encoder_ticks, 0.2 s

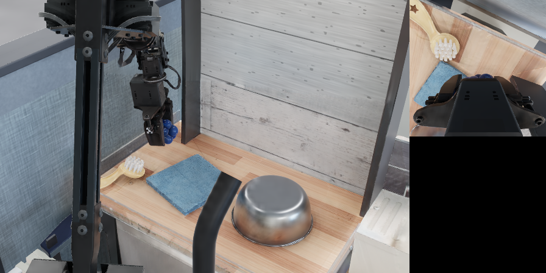R joints 32 28 -3 -6 64 -80, 334 196 62, 3 -11 -99, 91 42 -1, 41. Camera -194 -283 522, 67 50 -55, 60 -80 0
2408,2370,2013,1983,2776,1136,41

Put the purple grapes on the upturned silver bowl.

2385,2287,2097,1983,2764,1080,0
